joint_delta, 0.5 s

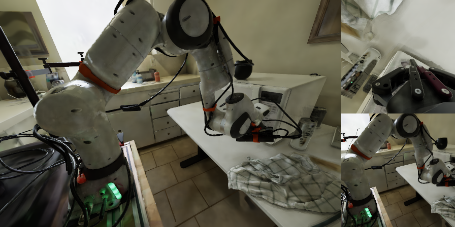R joints -5 48 -7 -113 -13 203 -25, 724 -103 47, 64 -9 -76, -36 85 -40, 0. Camera 92 -385 469, 35 84 -41, 90 -43 -9

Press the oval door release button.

R463435513435468493506499
